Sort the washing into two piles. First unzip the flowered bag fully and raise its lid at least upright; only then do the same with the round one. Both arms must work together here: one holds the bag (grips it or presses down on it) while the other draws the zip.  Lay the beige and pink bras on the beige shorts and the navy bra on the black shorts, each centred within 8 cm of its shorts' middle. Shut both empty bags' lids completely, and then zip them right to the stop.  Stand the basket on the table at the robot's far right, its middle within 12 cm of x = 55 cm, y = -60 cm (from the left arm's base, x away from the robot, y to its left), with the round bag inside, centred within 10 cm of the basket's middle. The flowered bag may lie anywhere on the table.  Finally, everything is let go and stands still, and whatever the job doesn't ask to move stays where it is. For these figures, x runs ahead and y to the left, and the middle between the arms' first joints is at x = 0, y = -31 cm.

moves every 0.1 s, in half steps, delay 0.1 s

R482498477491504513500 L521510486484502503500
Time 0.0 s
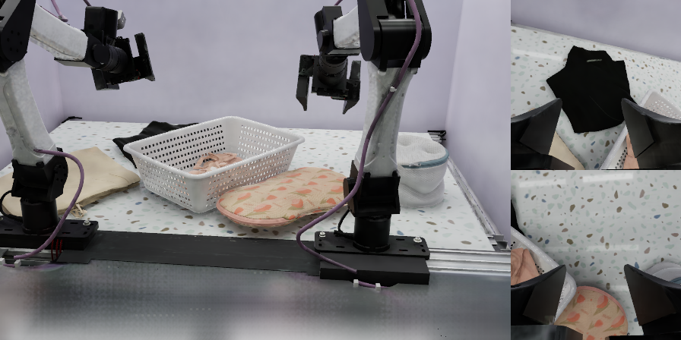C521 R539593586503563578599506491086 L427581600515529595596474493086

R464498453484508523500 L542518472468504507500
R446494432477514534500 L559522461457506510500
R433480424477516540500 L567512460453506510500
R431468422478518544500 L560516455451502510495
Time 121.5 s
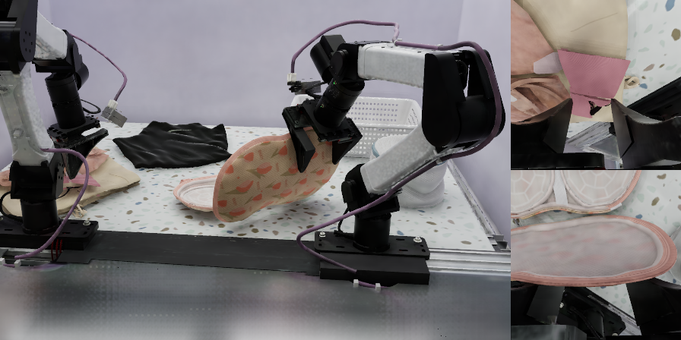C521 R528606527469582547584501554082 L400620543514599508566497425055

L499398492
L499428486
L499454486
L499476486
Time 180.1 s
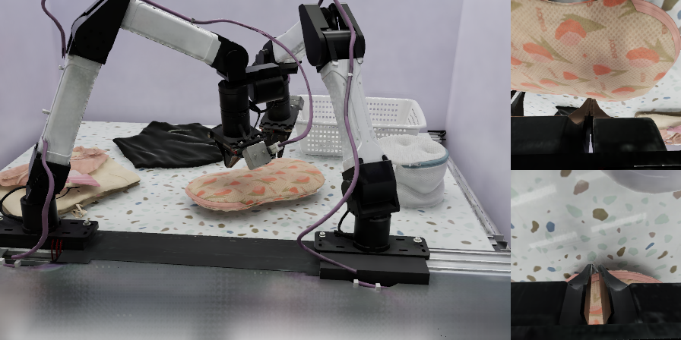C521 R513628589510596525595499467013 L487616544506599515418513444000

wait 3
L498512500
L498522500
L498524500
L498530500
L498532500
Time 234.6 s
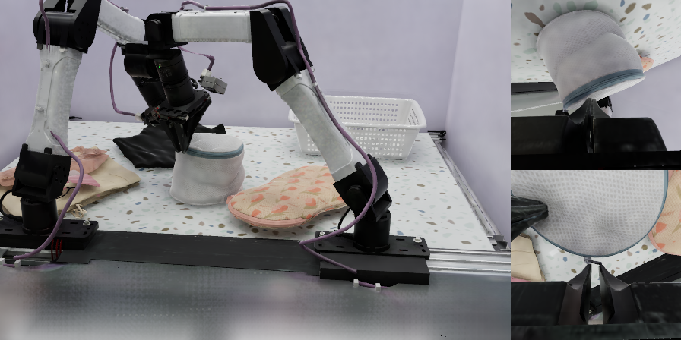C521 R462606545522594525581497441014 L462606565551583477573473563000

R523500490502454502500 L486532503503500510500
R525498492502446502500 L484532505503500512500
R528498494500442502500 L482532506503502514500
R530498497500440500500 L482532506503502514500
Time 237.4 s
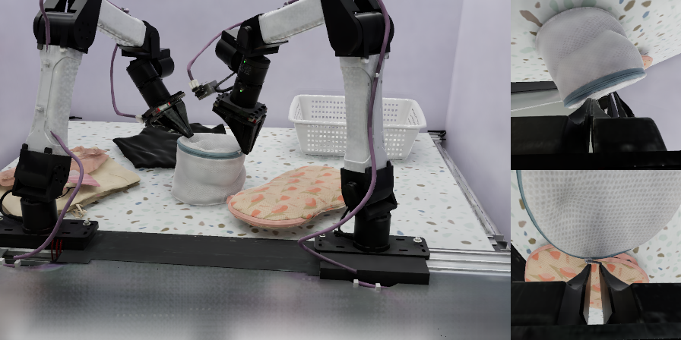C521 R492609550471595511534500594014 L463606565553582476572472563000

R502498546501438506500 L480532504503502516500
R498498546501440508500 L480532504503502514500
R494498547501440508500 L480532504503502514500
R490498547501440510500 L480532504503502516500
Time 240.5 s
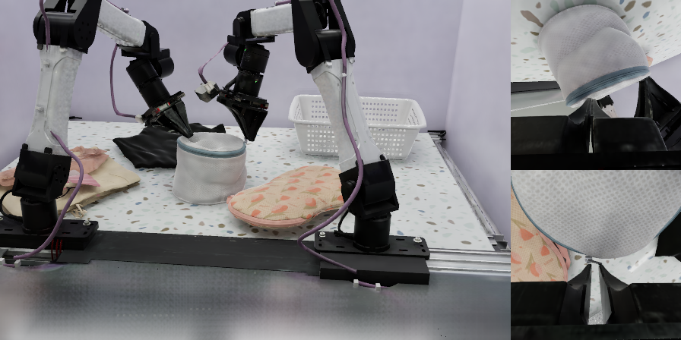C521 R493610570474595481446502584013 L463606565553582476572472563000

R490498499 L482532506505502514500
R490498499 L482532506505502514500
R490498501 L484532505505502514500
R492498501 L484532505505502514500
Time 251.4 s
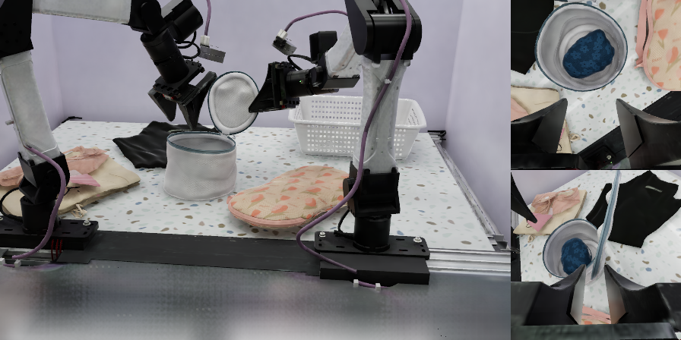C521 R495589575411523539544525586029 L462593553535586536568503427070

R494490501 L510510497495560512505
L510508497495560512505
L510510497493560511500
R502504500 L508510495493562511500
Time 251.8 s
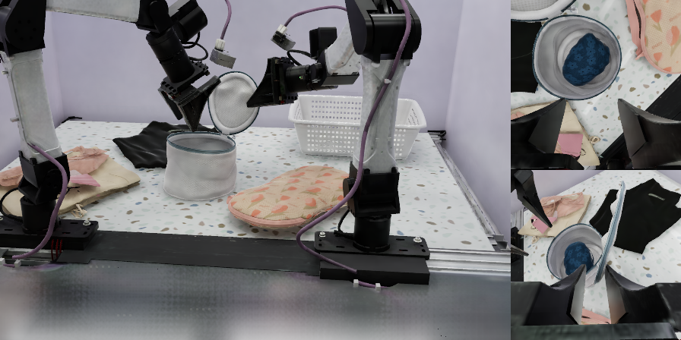C521 R494587575409521537541524588029 L465594555539588525545505411075

L508510495491562511500
L505512492491562511500
L505512492489562511500
L503512490489562511500
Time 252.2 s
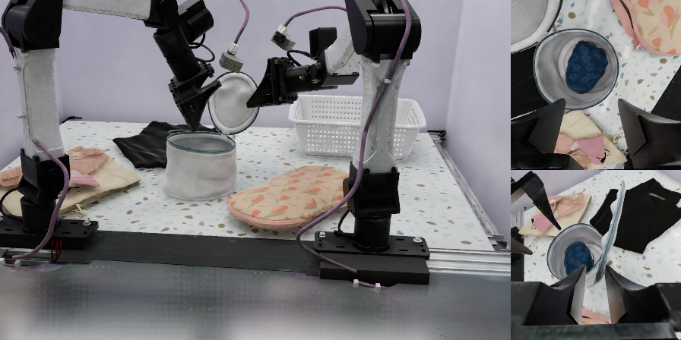C521 R494587575409521537541524588029 L468595557541590513519506402076

L503512488489562511500
L503512486487560509505
L501512484487560511505
L496510482487544509500
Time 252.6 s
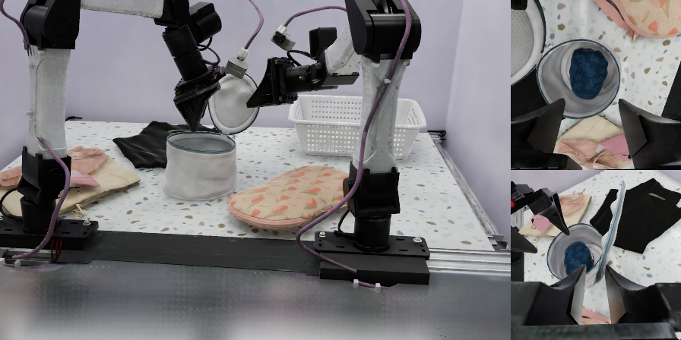C521 R494587575409521537541524588029 L471596559539592501491505401078

L494510480487544509500
L494510478485546509500
L494506480487538507500
L490508479487526507500
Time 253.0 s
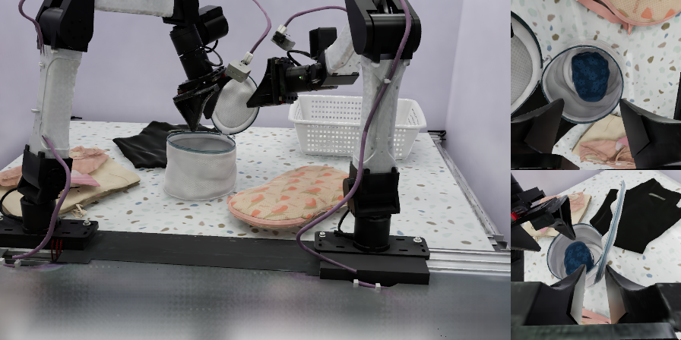C521 R494587575409521537541524588029 L472596560536593493472504404080

L481508472487514507500
L484504473486506505500
L486502477488502503500
L488502477488500503500
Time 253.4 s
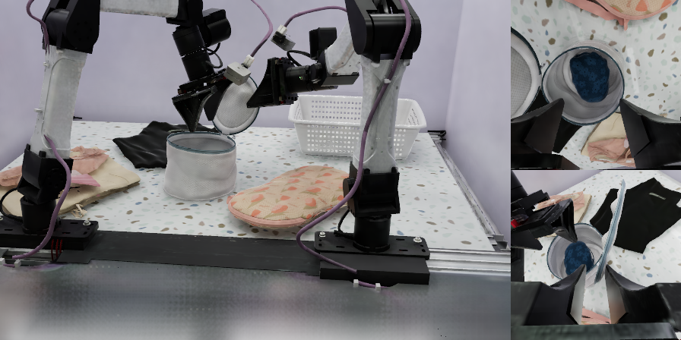C521 R494587575409521536541524588029 L472597560534593488462502408080

L488502481490500503500
L493502485492500503500
L495500490
L498500496
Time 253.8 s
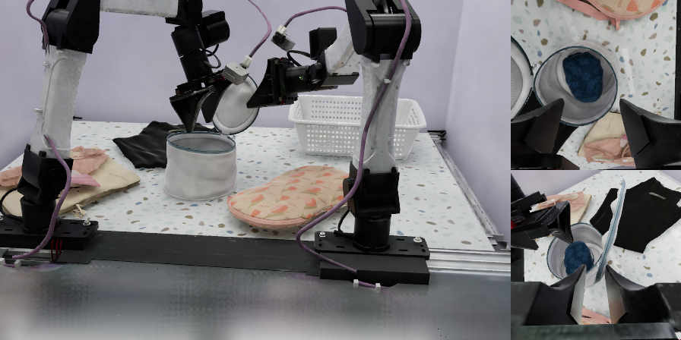C521 R494587575409521537541524588029 L471597558533593484461498408080

hold
hold
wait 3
R495500506 L502522520492496501500
R491500515 L503544538484492503500
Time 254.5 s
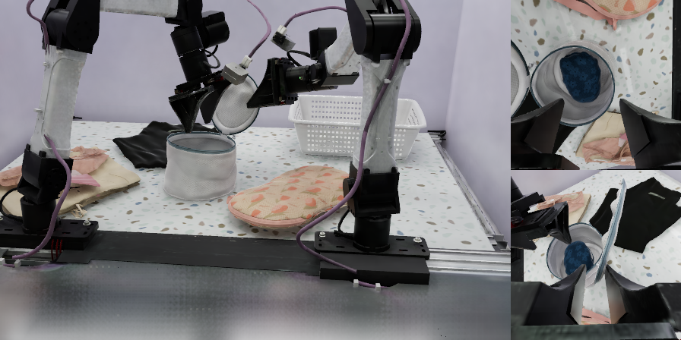C521 R494587575409521537541524588029 L471597557532593483461497408080

R486500521 L502564546480490506500
R484496527500498500500 L499576538478492506500
R482492528 L499566516484498503500
R480492524 L505552506494502499500
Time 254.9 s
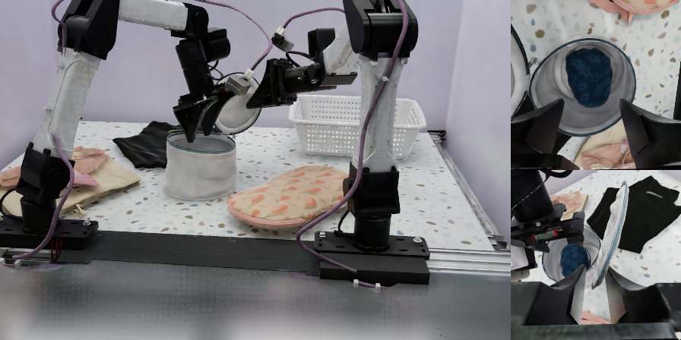C521 R494588579410522537542525587029 L470607564530592476468486406080

R483494514 L508530501
R484498505 L506534497
R488496501 L501542492
R488494501 L499546492
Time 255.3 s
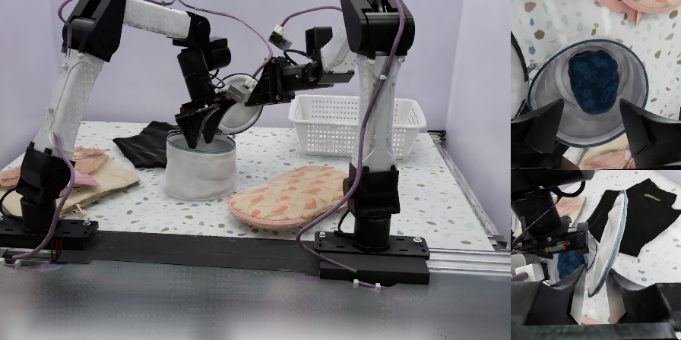C521 R493588581410522537542525587029 L471612565531592475467486407080

R488494501 L499536492
R488494501 L501532494
R490496501 L499532492
R496498500 L497536490
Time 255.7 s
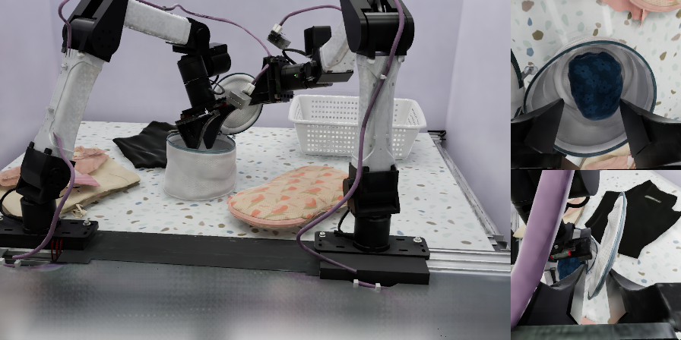C521 R492587581410522537541524588029 L471615566532592476467487406080

L497538488
L497538490
L499538492
L497534492
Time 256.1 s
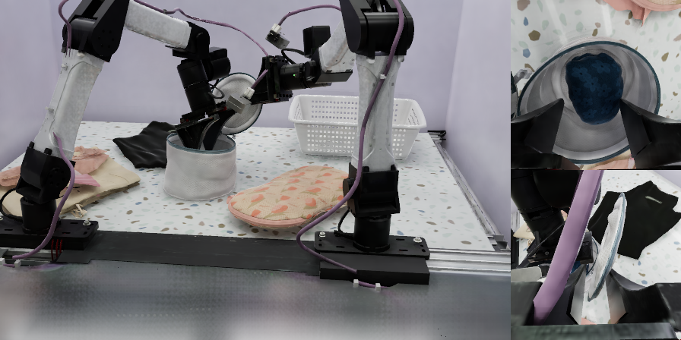C521 R492587581409521537541524588029 L471617565532592475467486407080

L497528492
L497524492
L497522492
L497522492
L497522492
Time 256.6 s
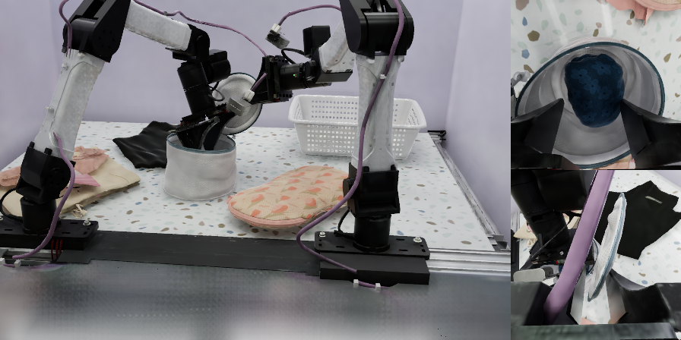C521 R492587581409521537541524588029 L471618565532592475467486407080

L497522492
L497518494
L496514496
L496512500
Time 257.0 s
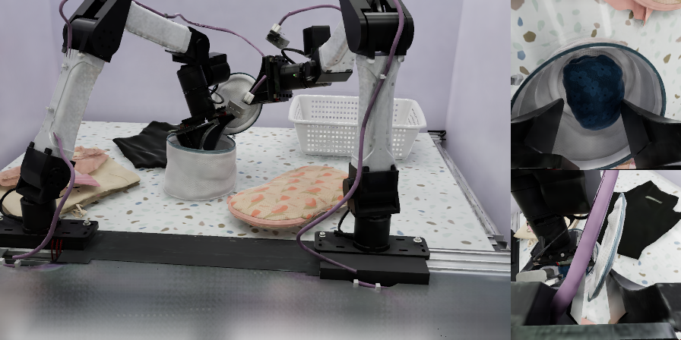C521 R492587581409521537541524588029 L471620564532591474467486407080

L496510500
L496508502
L496508502
L496508502
L496508502
L496508502
L496508504
L496508504
L496508504
L496508504
L496506504
L496506504500500504460
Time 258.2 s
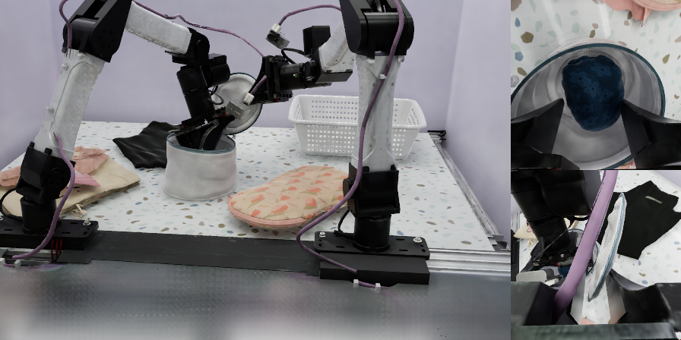C521 R492587581409521537541524588029 L471620564532591474467485407080

L496508504500500504460
L499506506502500502460
L499506508504500502460
L499504506504500502460
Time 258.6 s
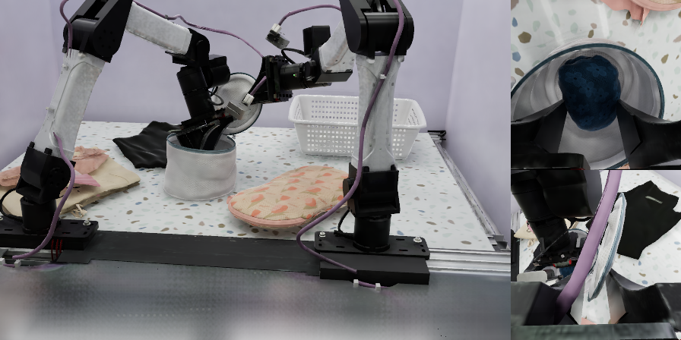C521 R492587581409521536541524588029 L471620563532591473467484407067

L499504506502500502460
L499504506
L499504506
L499500506
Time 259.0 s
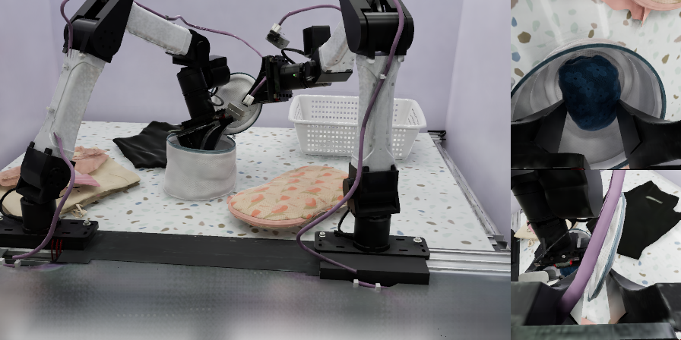C521 R492587581409521536541524588029 L471621564532591473467484407067

L500498504
L500498504
L500498502
L500498504
L500498504
L500498502
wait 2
L500498504
L500498504
L500476504
L500456504
L501434506
L500416500
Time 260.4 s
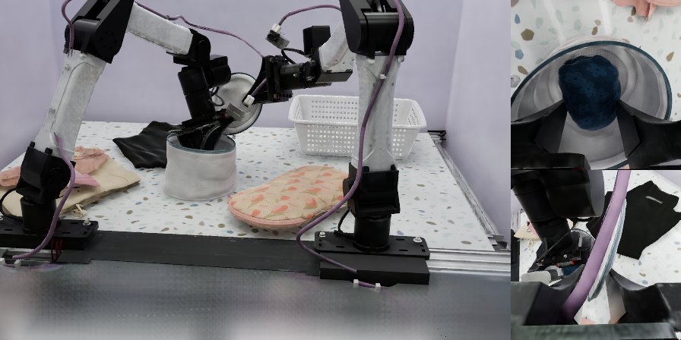C521 R492587581409521536541524588029 L471621565530592474466485407067

L499394486494498499490
L494382476490496497490
L491376471490496495490
L491372467491496493490
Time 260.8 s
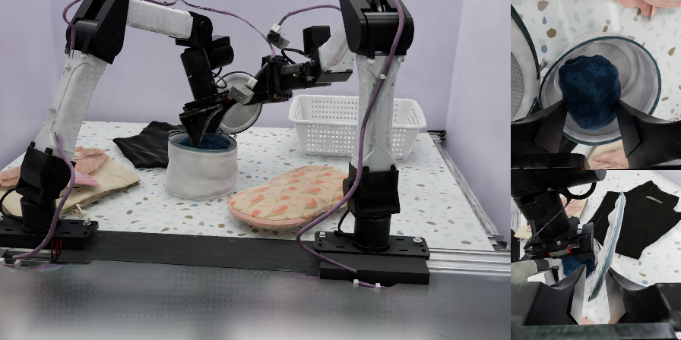C521 R492587581409521536541524588029 L472610570530593480465491407067

L489368465491498491490
L487364465493498489490
L487394461491498489490
L482430457487496493490
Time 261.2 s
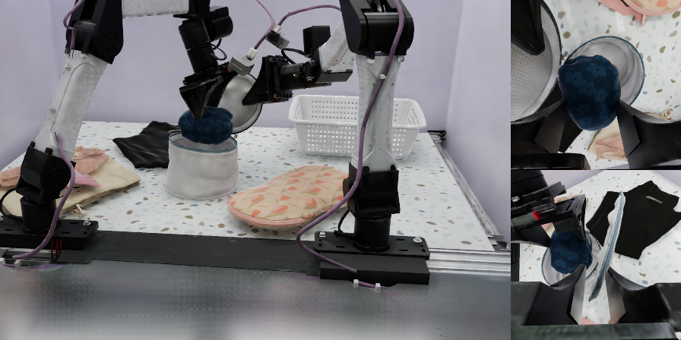C521 R492587581409521536541524588029 L473594572534593485465498406067

L482462453482496498490
L486464455484496495490
L491464461485496493490
L493464462487496493490
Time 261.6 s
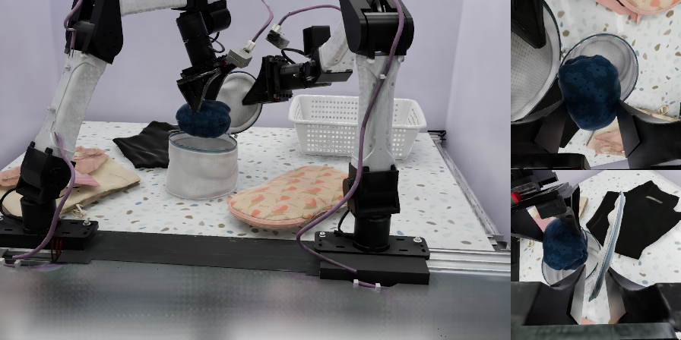C521 R492587581409521536541524588029 L472592571533593483465496407067

L495464466489496493490
L497464470491496491490
L500466480495498490490
L503474488497498492490
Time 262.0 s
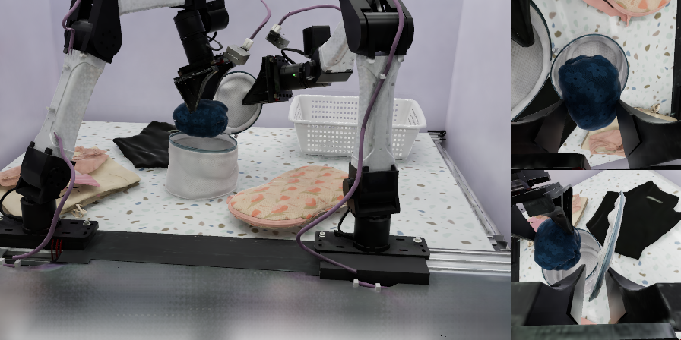C521 R492587581409521536541524588029 L471590567533592479465492407067

L504488496
L504504500
L502512502
L500512504
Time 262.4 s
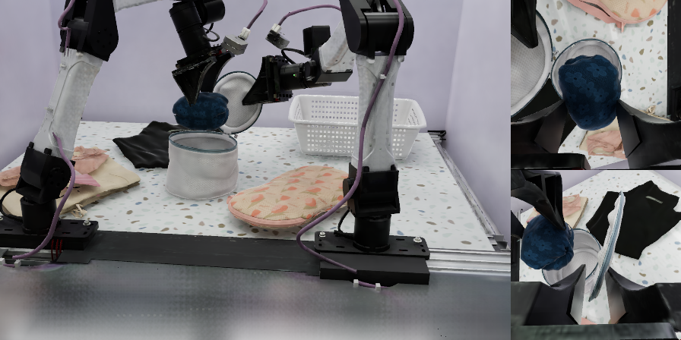C521 R492587581409521536541524588029 L471586566537591479466493406067

L500512504
L500512504
L500512504
L500510504
L500510504
L500510504
L484510519500484502490
L465510533500468500490
L448510547498452498490
L440496553502446496490
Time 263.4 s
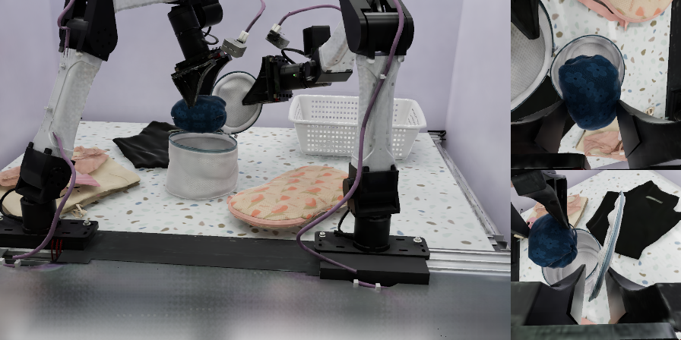C521 R492587581409521536541524588029 L469589568537591480473490404067

L444474553507444493490
L450466549509444491490
L450470547509444493490
L446478549508442495490
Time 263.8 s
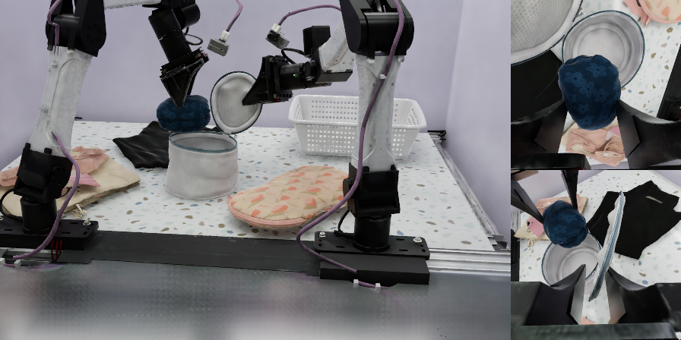C521 R492587581409521536541524588029 L459590577542590490500489401066

L447482555508442495490
L447484559508442495490
R493498491513496491500 L449488563508442495490
R486494481527494482500 L453488564508442497490
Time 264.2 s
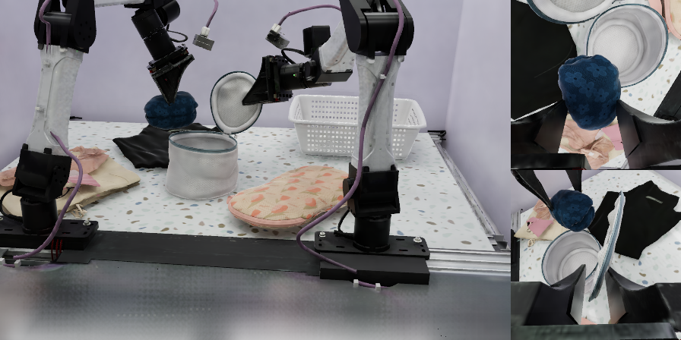C521 R492587581409521536541525588029 L452590583545589500524488404066

R479492472538492475500 L458494570510442497490
R477486466546492470500 L462498574510440497490
R481486464549492468500 L467510583508440497490
R487498463549496466500 L472520591506438497490
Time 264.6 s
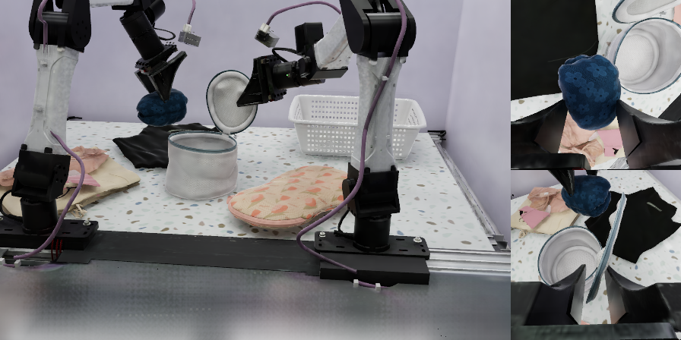C521 R488586578410525535538507592029 L445591593544588514552488415066

R489514463545498462500 L478532598506440499490
R491524463543498462500 L483538606506440499490
R498520474533500469500 L490518589510454499490
R500522478534500471500 L492508595514454499490
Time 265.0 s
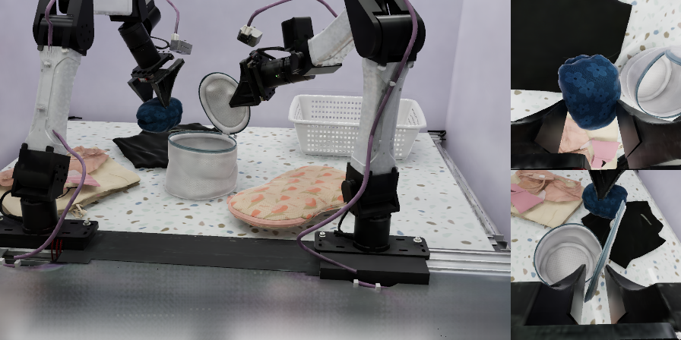C521 R483585572412530537532482593029 L441599603539590522572485433066

R500522478535502469500 L491504601516452499490
R498520476530500473500 L492500591516458499490
R496518472534500471500 L492520589514462499490
R498518474538500471500 L491536581512466499490
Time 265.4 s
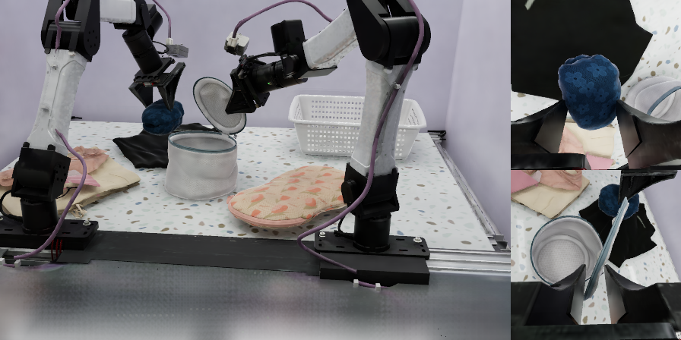C521 R481588569415535539527465590029 L441604613534589529584485447066

R502518480530502475500 L494522571514474501490
R500520478534502473500 L498524564514482501490
R501518484538502471500 L501522558516488501490
R496524476545500466500 L503528558518492500490
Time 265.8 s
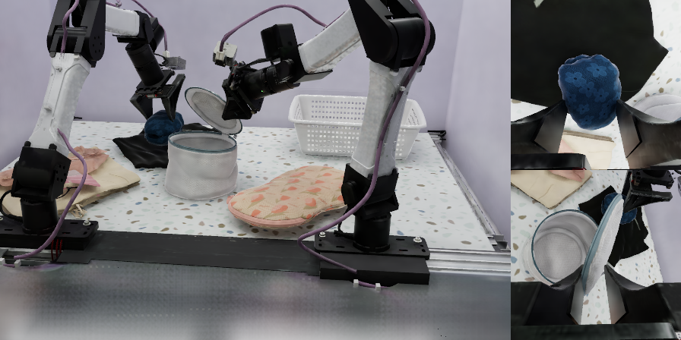C521 R479591566418539542520451585029 L440612618531590531589484456066

R494522476549500464500 L503540558516494501490
R499516486553502465500 L500532546512494503490
R503508494555504465500 L497522532510494503490
R506502499555504467500 L494506523508494503517
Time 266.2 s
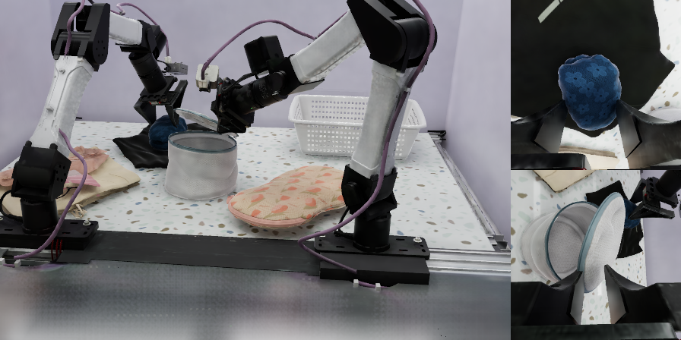C521 R476597560424546546506435575029 L441618623532588534589485457066

R506502501557506467500 L494494523510496503517
R504504502556506469500 L491466509510496503516
R504508502555506467500 L488440495508496503500
R509506507542506476500 L487440493506496503500
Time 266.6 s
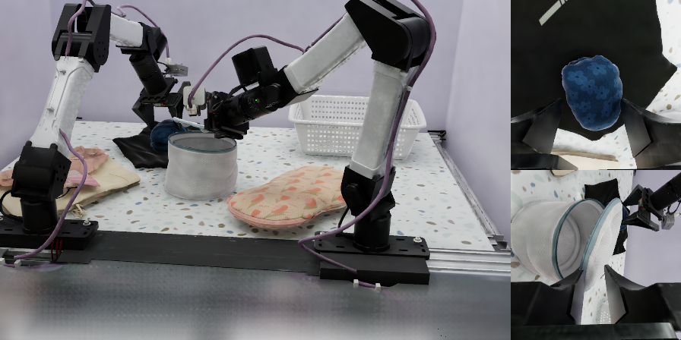C521 R474600558430546554492419559029 L441618624532588535589485457082

R511508507540508476500 L486420473498490502490
R511508507542508476500 L486402459492484499490
R506506503536506481500 L489406465494484499493
R517508486531504483500 L492408459488478495485
